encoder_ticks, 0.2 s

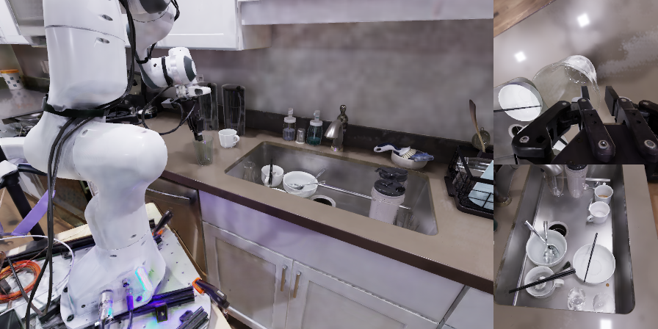R joints 43 14 7 -118 -14 124 61, 379 403 106, 3 -19 -98, 2 98 -19, 27. Camera -12 -485 486, 51 71 -47, 81 -59 -1
2542,2210,2128,708,1891,3462,2743,27

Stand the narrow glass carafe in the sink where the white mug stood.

2542,2210,2128,708,1891,3462,2743,36
